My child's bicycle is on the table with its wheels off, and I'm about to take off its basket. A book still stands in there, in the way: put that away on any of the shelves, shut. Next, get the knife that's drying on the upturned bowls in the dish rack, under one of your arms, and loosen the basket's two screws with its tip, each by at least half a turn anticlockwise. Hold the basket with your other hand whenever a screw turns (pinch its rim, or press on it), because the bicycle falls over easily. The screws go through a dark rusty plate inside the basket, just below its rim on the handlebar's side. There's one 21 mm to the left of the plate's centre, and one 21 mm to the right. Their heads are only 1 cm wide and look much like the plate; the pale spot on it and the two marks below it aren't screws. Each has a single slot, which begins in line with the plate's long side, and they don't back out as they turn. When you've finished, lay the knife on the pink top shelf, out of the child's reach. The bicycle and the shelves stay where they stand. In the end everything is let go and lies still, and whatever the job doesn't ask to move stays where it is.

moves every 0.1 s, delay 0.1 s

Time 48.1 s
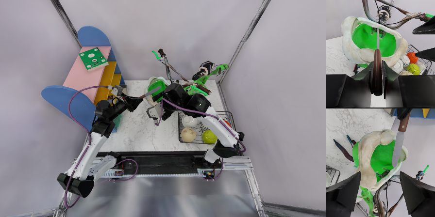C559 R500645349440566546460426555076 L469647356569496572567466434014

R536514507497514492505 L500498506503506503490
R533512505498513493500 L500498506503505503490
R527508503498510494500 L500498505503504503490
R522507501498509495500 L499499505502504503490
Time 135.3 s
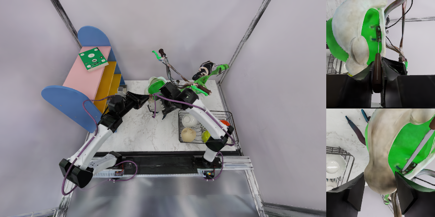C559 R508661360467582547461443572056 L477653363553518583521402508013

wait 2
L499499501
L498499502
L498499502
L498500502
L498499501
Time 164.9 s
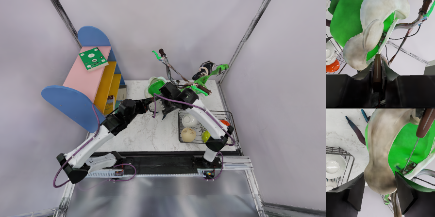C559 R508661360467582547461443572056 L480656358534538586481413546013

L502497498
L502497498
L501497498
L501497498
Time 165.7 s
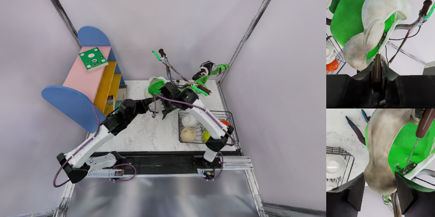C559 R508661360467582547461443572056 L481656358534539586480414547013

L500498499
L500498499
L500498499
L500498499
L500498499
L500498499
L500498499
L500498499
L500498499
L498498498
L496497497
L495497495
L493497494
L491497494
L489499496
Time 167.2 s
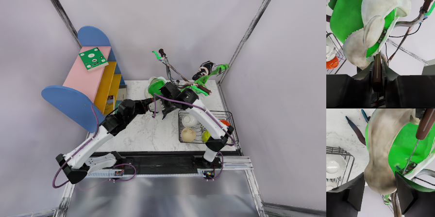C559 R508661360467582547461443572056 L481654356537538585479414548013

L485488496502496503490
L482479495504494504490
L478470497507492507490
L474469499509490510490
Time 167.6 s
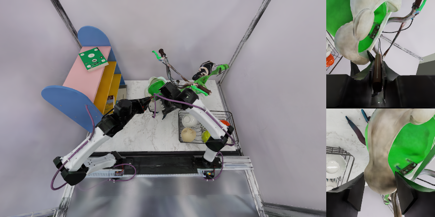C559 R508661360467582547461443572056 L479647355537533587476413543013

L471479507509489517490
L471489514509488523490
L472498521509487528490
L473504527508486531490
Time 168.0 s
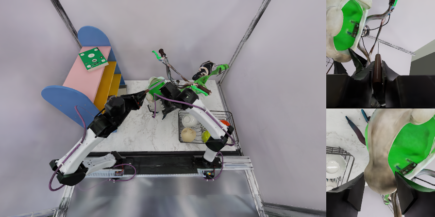C559 R508661360467582547461443572056 L474633354530523592480407530013

L472505531508485533490
L471502532509486533490
L470496530510486532490
L469493528510486532490
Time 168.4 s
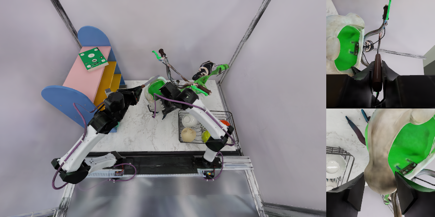C559 R508661360467582547461443572056 L468631361516519597501402519013

L468492527509485531490
L467492527508484531490
L465493526506483531490
L464494525505483531490
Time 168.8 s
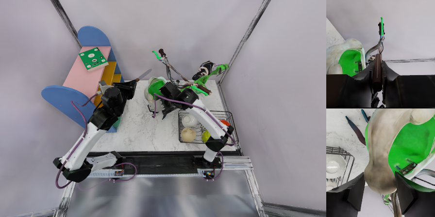C559 R508661360467582547461443572056 L460625367503510599524403509013

L462494524504482531490
L460495523503482531490
L460495522501481531490
L460496520500481531490
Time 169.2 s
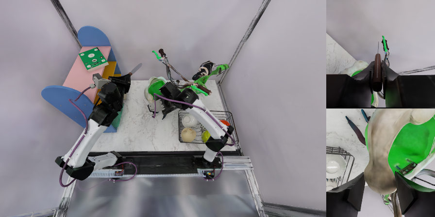C559 R508661360467582547461443572056 L451620373488502599545411507013

L459496518498480530490
L458499516497480530490
L457499515495479529490
L457501514494479529490
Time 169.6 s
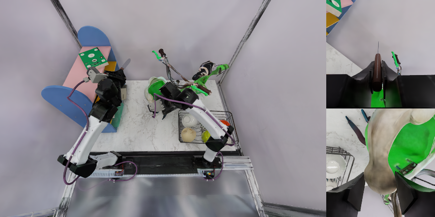C559 R508661360467582547461443572056 L441616377473494596564424513013

L456501512493478528490
L455503511492478527490
L455504509490477527490
L455504508489477526490
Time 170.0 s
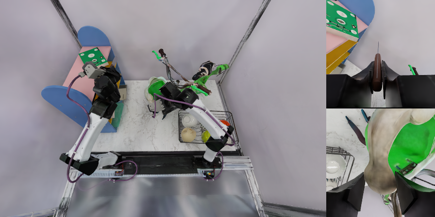C559 R508661360467582547461443572056 L430613379459488590576441526013

L456506506488477525490
L456508505488477525490
L455511503487477524490
L456515503485476523490
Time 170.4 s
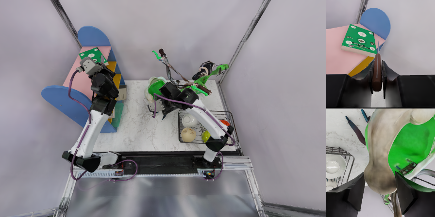C559 R508661360467582547461443572056 L419610380446481582580458543013

L457523503482476522490
L459530504480476522490
L462533503479477520490
L466532502480479518490
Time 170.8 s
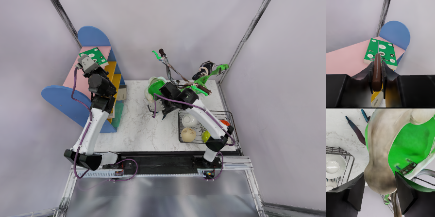C559 R508661360467582547461443572056 L407609378434476571575475562013

L471529501482481515490
L479526502484486511490
L481526503485488509490
L483526504485489508490
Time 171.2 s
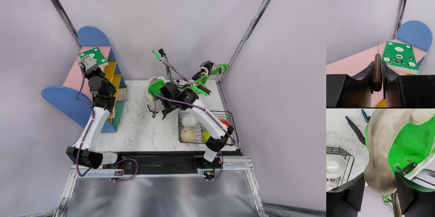C559 R508661360467582547461443572056 L400611377427473562567488573013

L483528505485490508490
L485529507485490507490
L486530507485491507490
L486529508485491507490
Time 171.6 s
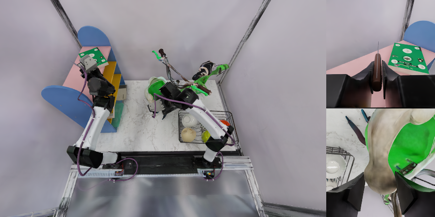C559 R508661360467582547461443572056 L397611375424471558562493578013

L486529507485491506490
L488527508486493505490
L492527508487495504490
L494527509487496503490
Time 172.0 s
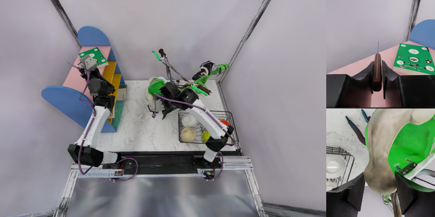C559 R508661360467582547461443572056 L394612375422470555558497581013

L495527510487497503490
L495526510487497503490
L495526510488497503490
L496523509489497502490
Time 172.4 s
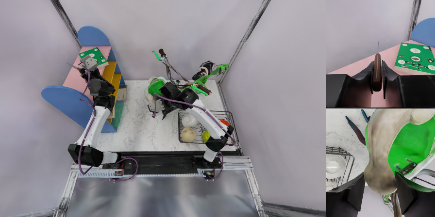C559 R508661360467582547461443572056 L394614375421471554557500582013

L497517507491498501490
L499509504494499501490
L499503500
hold
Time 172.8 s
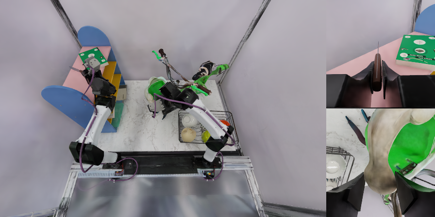C559 R508661360467582547461443572056 L393619377421474555555508583013

hold
L500499498
L500498498
L500498498
L500498498
L500497498
L500498498
L500498498
L500503498501500497490
L500508498500500495490
L500512498499500492490
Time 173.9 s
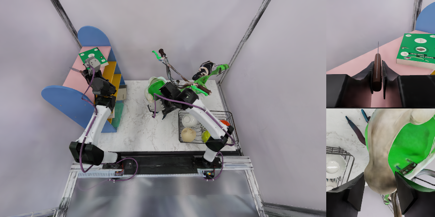C559 R508661360467582547461443572056 L393620377420475555555510583013

L500515498498500491490
L500516497498500490490
L501515497499500490490
L501513497500500489490
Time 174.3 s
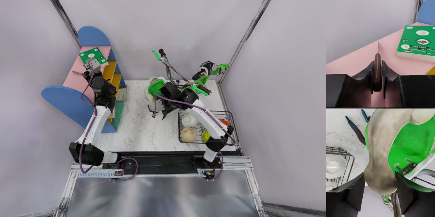C559 R508661360467582547461443572056 L393624377419482556555509583013

L501517498497499489490
R500500500500500500528 L501522500495498489490
R500500501500500500528 L501526500494498489490
R500500501500500500526 L501524501494499492490
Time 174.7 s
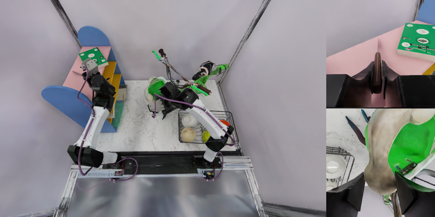C559 R509662359467583546461444573068 L393626376418488556556502583013

R498496505 L501522502493499494490
R496494507505499500500 L501517502494499496490
R496494507505499500500 L501514502495499497490
R496494507504499500500 L500511502495499498509
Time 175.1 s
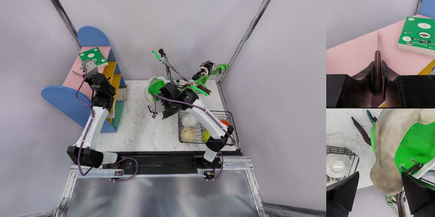C559 R509663358468584543462446575082 L393629376417493556556501583013

R497494508504499500500 L500510502495499499500
R497494507504499500500 L500509502496499499500
R497492505504499501500 L500504502
R498491503503499502500 L500498502
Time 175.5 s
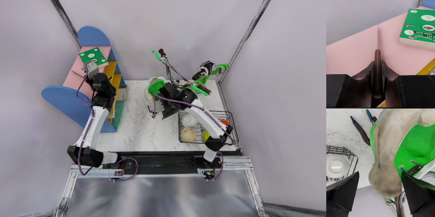C559 R509663359468584544461446574082 L393633376417497555555506583013

R502488498505500503500 L500494501503500500514
R505487493506500504500 L500493500503500500509
R508485488507500505500 L500493500503500500517
R512482483508499506500 L500495500503500500509
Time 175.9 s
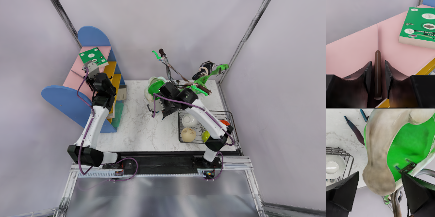C559 R508661360467581548462442572082 L393633376416498555555505583025

R512478480509499508500 L500496500502500500511
R512479480510499508500 L500498500
R512483480511499508500 L503492498
R513485481512499508500 L505485497
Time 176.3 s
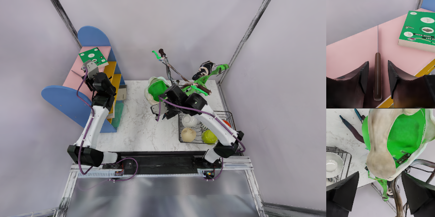C559 R512655355461574555465433566082 L393631376416496555555503584036

R509490486509500506500 L512477495
R505492493506500505500 L518477493497500501500
R500497498503500503500 L527483493495501501500
R499505500 L528491494492500502500
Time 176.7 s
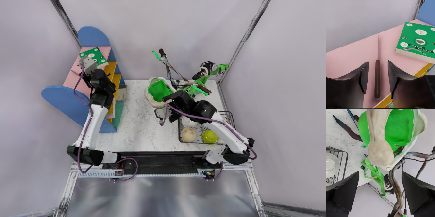C559 R515650351456566561469425559082 L396622375416494554555496584036

R500507498 L525497495491499502500
R501506498 L516503496491498503500
R501505498 L512503496492498503500
R501501498 L511503496493498503500
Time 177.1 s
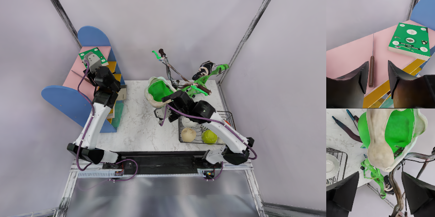C559 R514652352456566561469426559082 L403618374417495555555497583036

R501499498 L513500497494499502500
R501498498 L513499498495500502500
R501498498 L511498498496500502500
L510500498495500502500
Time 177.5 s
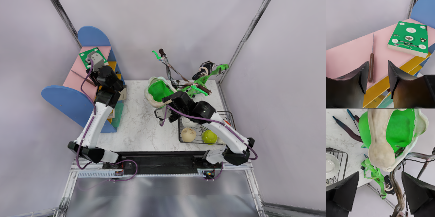C559 R515652351456566561469425559082 L406617373416495554554499584036

L510499498496500502500
L511499499496500502500
L508501499496500502500
L506502500496500502500
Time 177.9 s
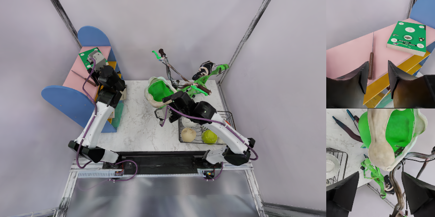C559 R515651351456566561469425559082 L409616372416496554554500584036

L504502500496501502500
L503502501496501502500
L504503501496501502500
L504503501496501502500
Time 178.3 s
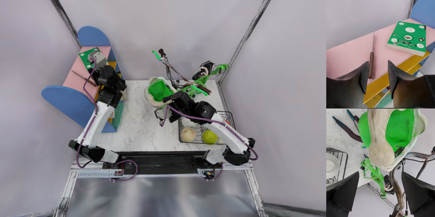C559 R515651351456566561469425559082 L409616372416496553553500584036

L503504502496501502500
L502504502497501501500
L501503501
L500502500
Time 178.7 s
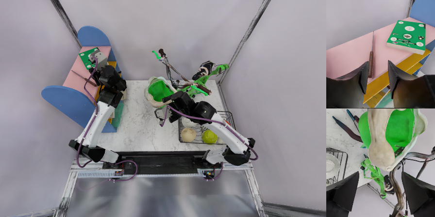C559 R515651351456566561469425559082 L410616372416496554554503584036

hold
hold
hold
hold
